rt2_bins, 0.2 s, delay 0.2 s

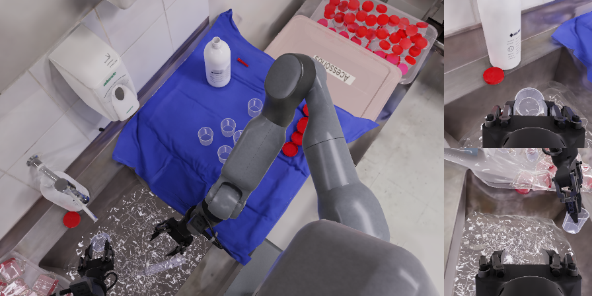R 370 41 326, 32 64 -70, 94 -9 34, 65. L 516 139 338, 58 -46 -67, -60 -80 4, 47. Camera 148 26 1498, 21 -28 -94, -80 -60 0

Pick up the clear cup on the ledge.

0 128 128 128 128 128 128 67 107 120 124 124 120 112 132
